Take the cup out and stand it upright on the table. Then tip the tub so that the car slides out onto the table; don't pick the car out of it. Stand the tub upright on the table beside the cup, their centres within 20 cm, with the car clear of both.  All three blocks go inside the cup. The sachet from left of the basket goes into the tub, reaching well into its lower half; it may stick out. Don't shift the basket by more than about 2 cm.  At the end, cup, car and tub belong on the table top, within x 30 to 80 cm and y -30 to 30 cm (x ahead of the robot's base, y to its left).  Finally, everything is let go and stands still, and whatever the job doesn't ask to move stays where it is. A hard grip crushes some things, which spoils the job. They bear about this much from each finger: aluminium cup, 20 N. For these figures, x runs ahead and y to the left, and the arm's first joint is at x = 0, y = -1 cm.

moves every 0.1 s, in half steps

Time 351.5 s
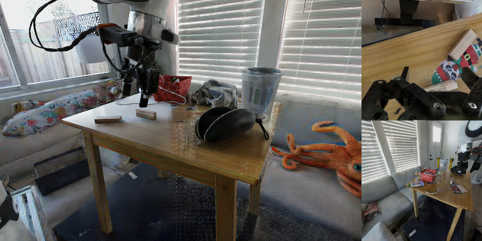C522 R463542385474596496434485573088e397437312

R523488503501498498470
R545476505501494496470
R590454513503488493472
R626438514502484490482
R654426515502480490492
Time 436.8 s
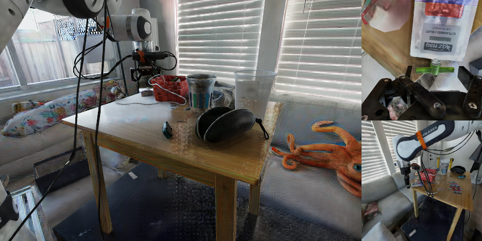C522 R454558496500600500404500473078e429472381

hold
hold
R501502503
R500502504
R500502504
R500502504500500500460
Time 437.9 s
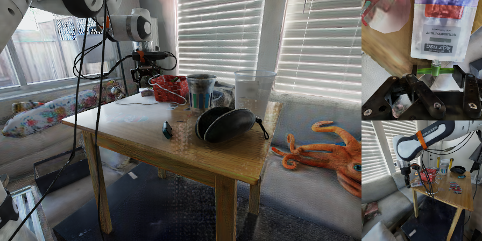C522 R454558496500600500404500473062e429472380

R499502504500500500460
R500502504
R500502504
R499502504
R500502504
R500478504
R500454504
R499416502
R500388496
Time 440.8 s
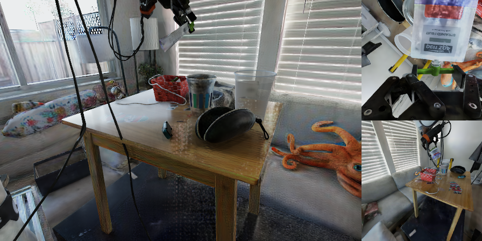C522 R511489437559569458504550587062e420449359

R592450384502580451490
R596460386501580449490
R601474383498576445490
R603482380495574442490
R606496377492572439490
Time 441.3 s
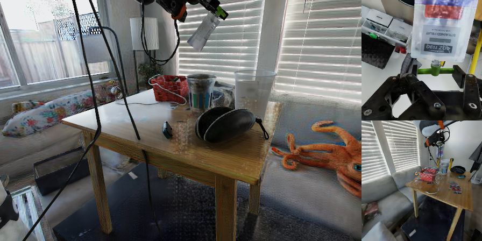C522 R531482415554549432560535572062e426456365

R607508373489570437490
R603520380485562440490
R594526389484554444490
R569524414485542457490
R548520435487532469490
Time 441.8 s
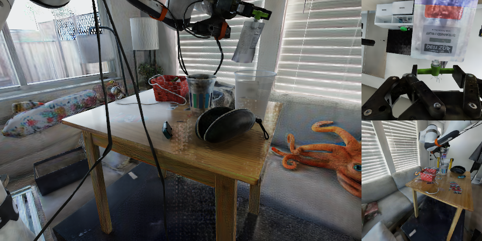C522 R551487394541526413589511545062e436466372

R521508463492520484490
R503498482495514491490
R493492491498508499490
R490490492499508502490
R489492489499506504490
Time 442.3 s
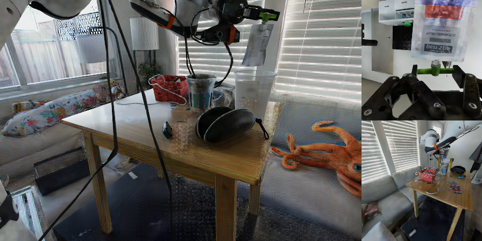C522 R553487392539521410591505540062e439471374

R490496487499506504490
R494502489499504504490
R499504493
R500504496
R501502496
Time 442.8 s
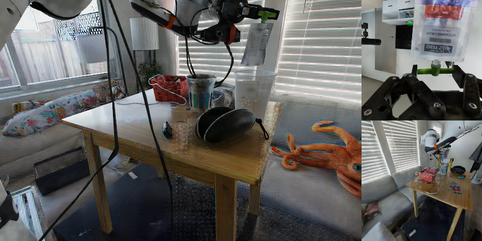C522 R552487390536520409592506538062e439471374

hold
hold
hold
hold
hold
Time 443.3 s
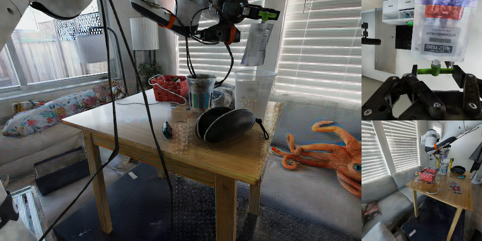C522 R552487390536521409592507538062e440471374

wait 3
R498522499
R498544499
R498578499
R500608500
R503620499
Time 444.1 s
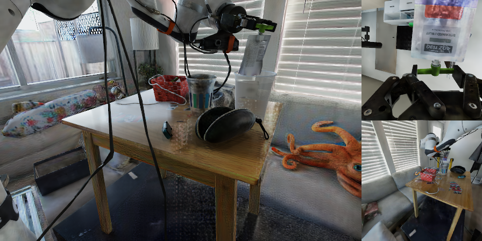C522 R551496391535520409592508537062e440472375

R504622500
R505602498
R505586498
R505568498505498498490
R505560498505498498490
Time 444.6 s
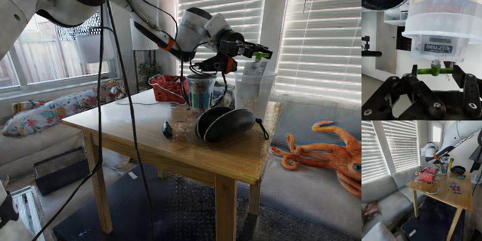C522 R551512391535518408592509537062e441475377

R505544498507498499490
R505532498508498497490
R503524497508498497490
R503520499508498497490
R503518499507498499490
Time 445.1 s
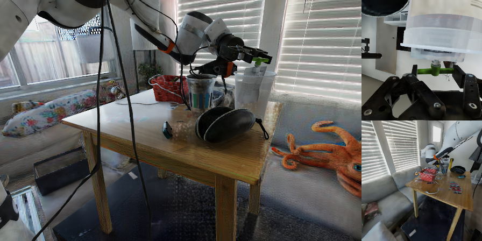C522 R552514391535519408592509537062e441476377

R503518499507498499490
R501514496
R501508496
R500500496
R498496495
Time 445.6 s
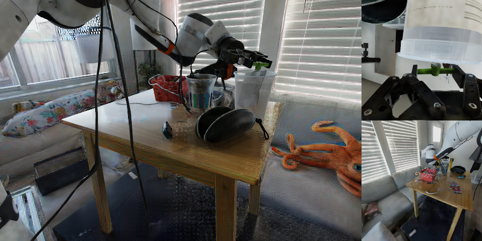C522 R552517391536521409592507538062e441476377

R498494495
R499494497
R498496499
hold
hold
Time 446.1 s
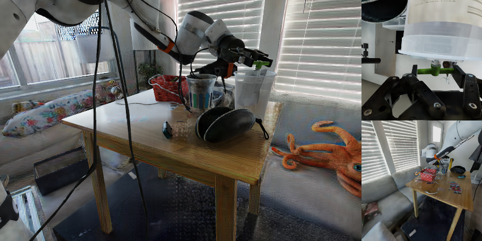C522 R552517390536522409592507538062e441475376

hold
hold
hold
hold
R501498503498500499514
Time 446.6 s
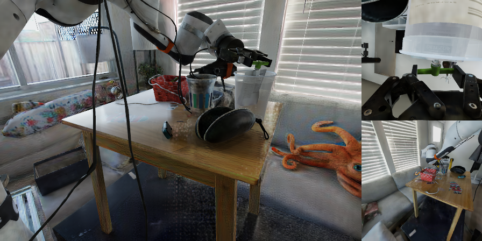C522 R552516390536521409592507538062e440475376

R501498503498500499514
R495482517498500499514
R489468532498500499508
R486436540
R484408541499502502500
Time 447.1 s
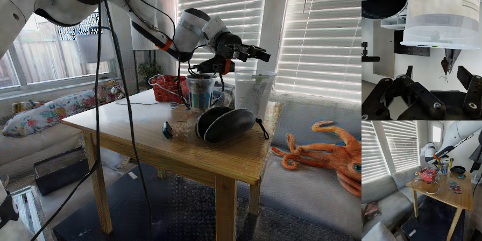C522 R551512394538522410592506540077e439474377

R485394531508502507500
R489394522516500513500
R485418511529496520500
R480440507537494526500
R471462508553490534500
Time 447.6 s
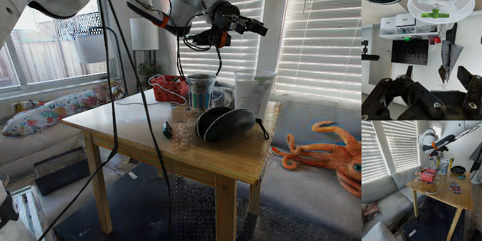C522 R548496398537537415590507543077e438469373

R469478513565484541500
R463488517574480545500
R458494518577478549500
R449500518577476549500
R443504518578476547500
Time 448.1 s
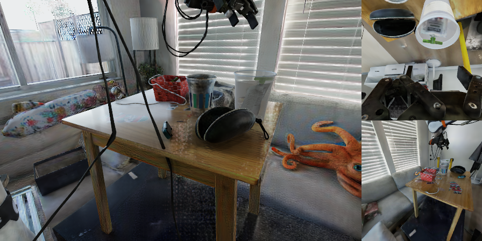C522 R543494402530578444583508555077e436457360

R438506520573478544500
R433508521568478540500
R437508518552482532500
R442510515538486524500
R459510511522490515500
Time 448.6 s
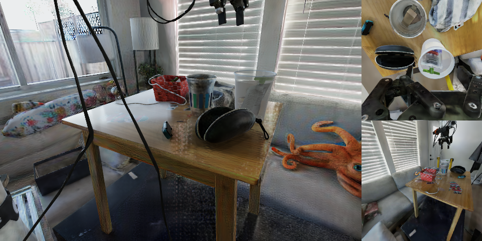C522 R533493406511598486576501565077e431446345

R473512508510492508500
R485510505505494504500
R492510503501494503500
R496506500
hold
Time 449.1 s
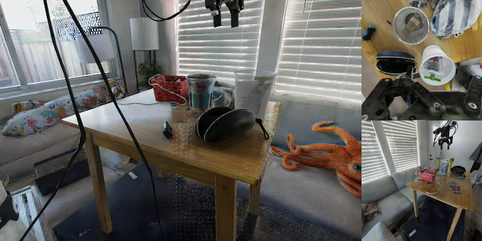C522 R530495407509599489574500567077e430445343

hold
hold
hold
hold
hold
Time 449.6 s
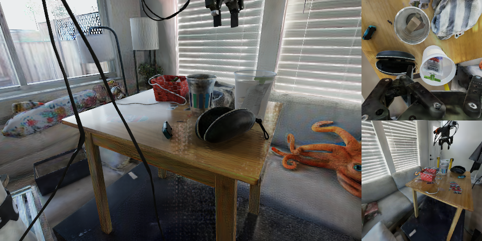C522 R530495407509599489573501568077e430445342

hold
hold
hold
hold
hold
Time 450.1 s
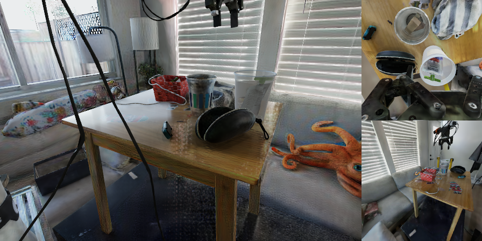C522 R530495407509599489573501568077e429445342

hold
hold
hold
hold
hold
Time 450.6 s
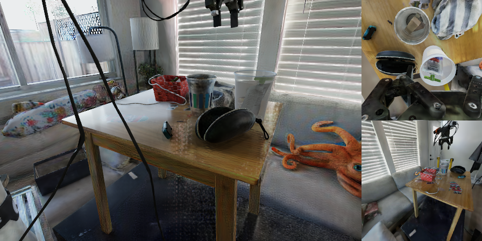C522 R530495407509599489573501568077e429445342

done
